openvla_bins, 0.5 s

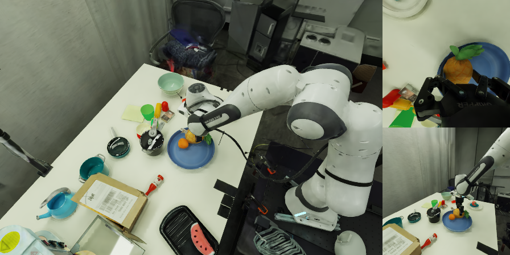R 24 39 1068, 1 57 82, 24 79 -56, 85. Camera 955, 0 -56 -83

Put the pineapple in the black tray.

128 126 126 129 129 129 113
